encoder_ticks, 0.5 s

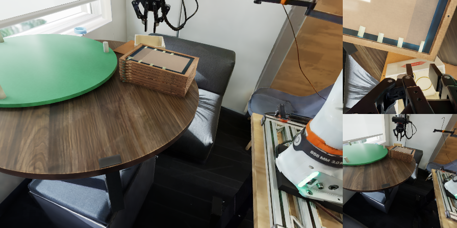R joints -4 20 -16 -97 4 118 52, 624 -213 153, 1 -4 -100, 96 28 0, 30. Camera 295 485 391, 21 -74 -65, -93 -36 12
1999,2272,1866,943,2091,3393,2643,30

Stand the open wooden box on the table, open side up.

1876,2390,1876,1133,2140,3306,2395,35
